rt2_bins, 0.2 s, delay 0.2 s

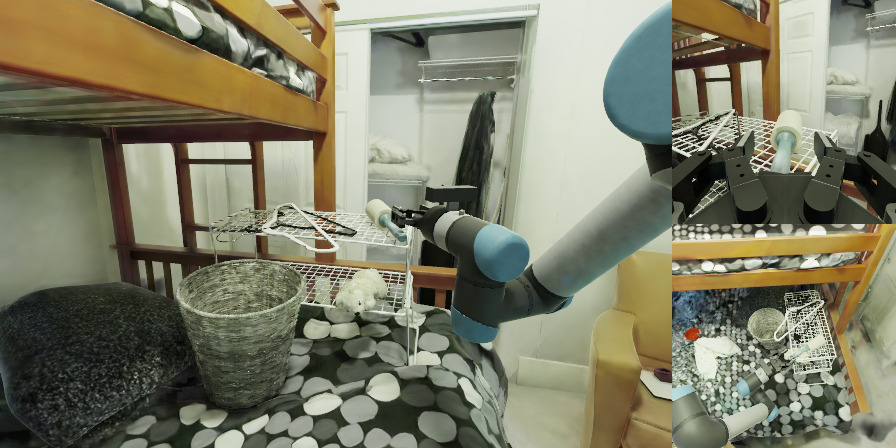R 640 -8 431, 96 -26 7, -26 -96 -1, 60. Camera 87 526 556, 84 -51 -20, -52 -85 0

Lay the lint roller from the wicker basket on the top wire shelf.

1 128 128 128 128 128 128 75
